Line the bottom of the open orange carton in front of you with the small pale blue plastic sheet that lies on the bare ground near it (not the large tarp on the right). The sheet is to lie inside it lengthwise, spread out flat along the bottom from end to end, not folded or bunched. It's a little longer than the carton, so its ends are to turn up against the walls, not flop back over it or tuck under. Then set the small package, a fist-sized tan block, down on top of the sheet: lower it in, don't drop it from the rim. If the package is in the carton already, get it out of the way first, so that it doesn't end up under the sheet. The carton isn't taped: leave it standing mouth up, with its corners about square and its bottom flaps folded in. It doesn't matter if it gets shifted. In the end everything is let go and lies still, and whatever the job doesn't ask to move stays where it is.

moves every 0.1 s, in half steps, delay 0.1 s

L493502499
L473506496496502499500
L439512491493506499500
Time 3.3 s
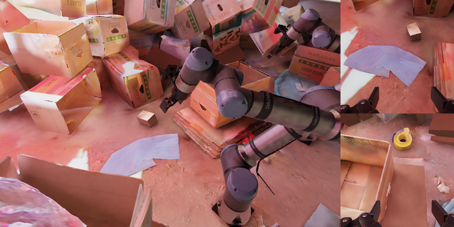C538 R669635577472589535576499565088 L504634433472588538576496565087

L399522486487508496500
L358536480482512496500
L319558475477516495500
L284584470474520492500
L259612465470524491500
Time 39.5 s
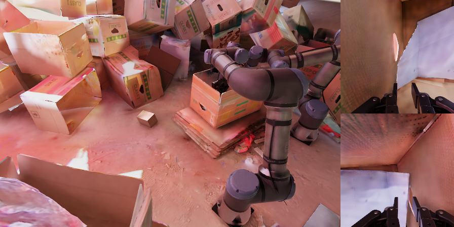C538 R636679574512588545589471534029 L575675518476593473585533542028

R503326500 L501344499
R506324500499498501500 L500342497
R531336499492496506511 L487350482507500496511
R557348502485494510511 L474362466513498490511
R589364503478492515525 L458374448518498484525
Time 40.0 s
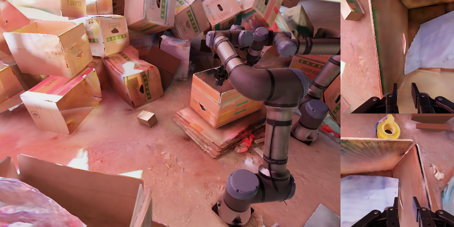C538 R637654574511589544589472535029 L575653517477594474585533542028

R612376505472490517525 L448378433525496480525
R626384505466488520533 L439384425528496477534
R634388505465488522527 L436388419529496475527
R639390503464486523535 L435390418531498474535
R641390503464486523527 L434392416531498474527
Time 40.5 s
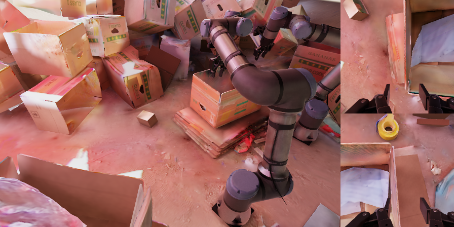C538 R653635575501595531589485542057 L567635508487598485587518547056

R623402502468488522528 L441404426528498477528
R608416501473490519521 L449418437524498481521
R575440500482492513514 L465442455518498487515
R548462499489496509507 L478462471511498491507
R527478501493498504500 L488478483507500496500
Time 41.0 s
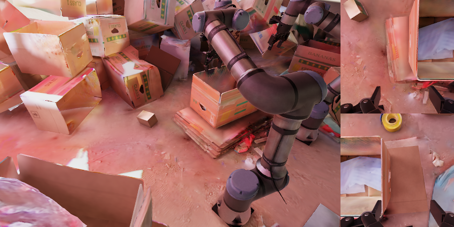C538 R670622576491598515587501549086 L559622498499600498587502549085

R514488500 L496488490
R506494500 L500494494
R503496500 L500496497
hold
hold
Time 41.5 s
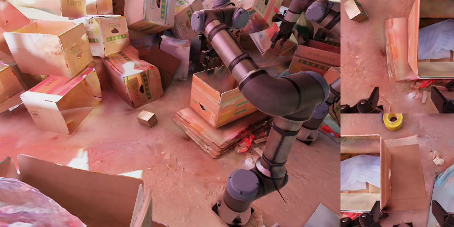C538 R672620576489599513587503549088 L558620496500600500587500549087

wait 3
L487512513500498500500
L448542545500492497500
L391592590503482494500
L318652630504472490500
L338636613506474491500
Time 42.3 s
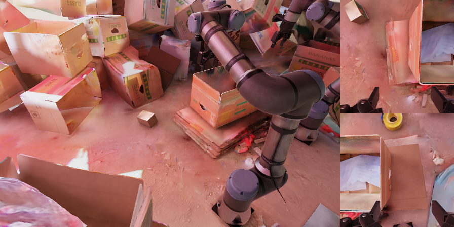C538 R673620576489599513587503549088 L552624501501600501586499552087

L284684625507468490500
L333644589506476491500
L278696594507468490500
L326656568506476491500
L269710566507468490500
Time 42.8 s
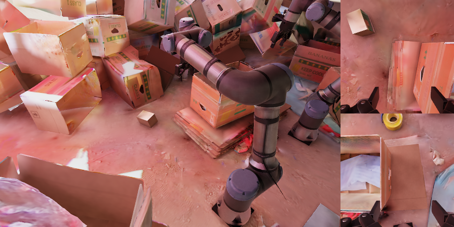C538 R672620576489599513587503549088 L524648518505600505577493563087

L323666545506474491500
L274716535508468491500
L328668520507476493500
L295706505508470491500
L346658498507478493500
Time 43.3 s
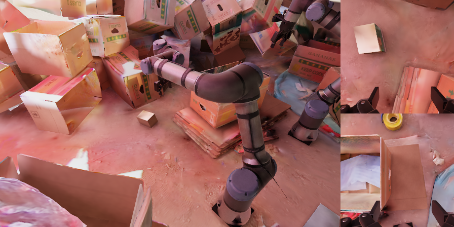C538 R672620576489599513587503549088 L494675526508599510566487574087

L327682486507474493500
L334682476507476493500
L358660474506478494500
L398618476504484496500
L437576484503490497500
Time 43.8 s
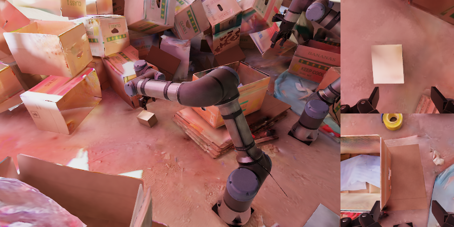C538 R672620576489599513587503549088 L469701524510598515556482581087

L467542491501494499500
L486524495
L494514497
L497508497
L499506499
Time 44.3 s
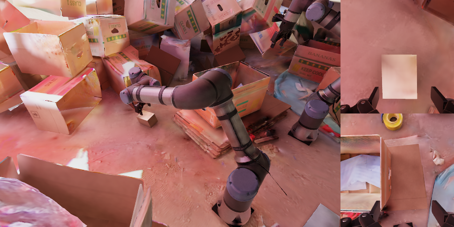C538 R672620576489599513587503549088 L463707523510598516553481582087

hold
hold
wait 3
L499510501
L497522500
L496532501
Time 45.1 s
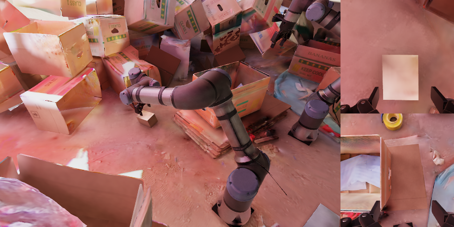C538 R672620576489599513587503549088 L463708523510598516553481583087

L497538503
L497540503
L499540504
L499538504
L501534504
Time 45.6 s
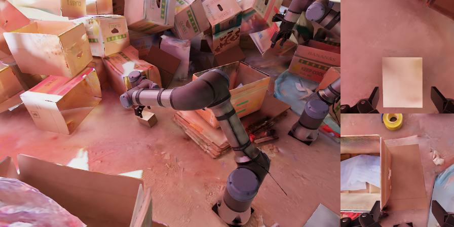C538 R672620576489599513587503549088 L462714523510598516553481583087

L501532504
L501528504
L501526504
L501524504
L501522504
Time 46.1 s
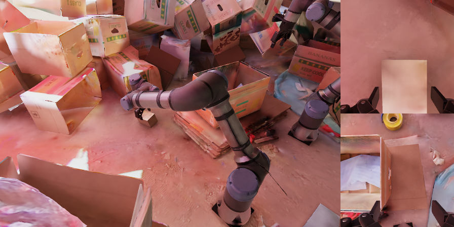C538 R672620576489599513587503549088 L462718523510598516553481583087

L503518503
L503516503
L503514503
L503512503
L503512503
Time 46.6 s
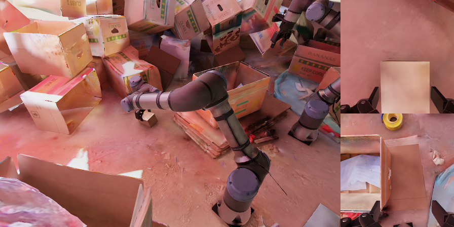C538 R672620576489599513587503549088 L462721524510598516553481583087

L503512503
L503510503
L503510503
L501510501
L501510501
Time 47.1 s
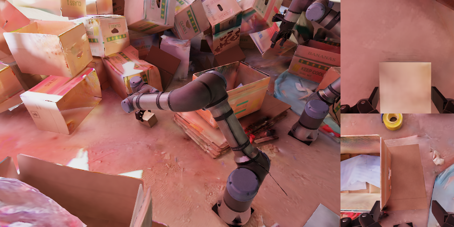C538 R672620576489599513587503549088 L463722524510598516553481583087

L501510501
L501510501
L503508503
L503508503
L503508503
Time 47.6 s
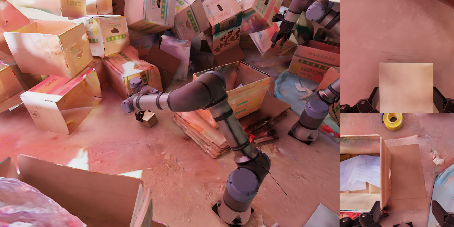C538 R672620576489599513587503549088 L463724524510598516553481583087

L501510501
L501508501
L501506501500502500460
L501504501500502500460
L501502501500502500460
